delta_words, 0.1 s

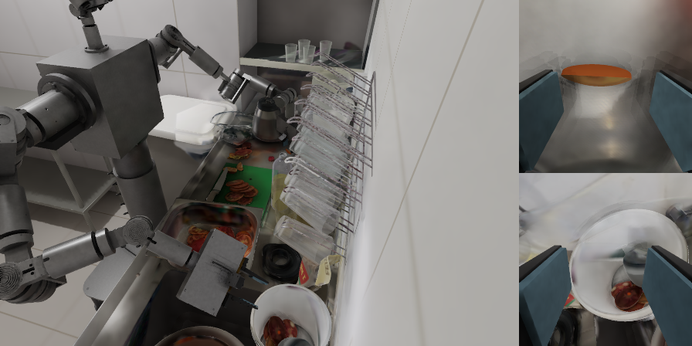R -8 626 367, 83 53 -15, -41 41 -81, 46. L 146 858 1278, 4 100 4, -55 -1 84, 57. Camera 888, 0 63 78, 100 0 0

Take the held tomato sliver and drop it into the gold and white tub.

R right 0 close 1 L left 2 down 3 near 2 tipnear 1 cw 1 tipleft 1 open 1
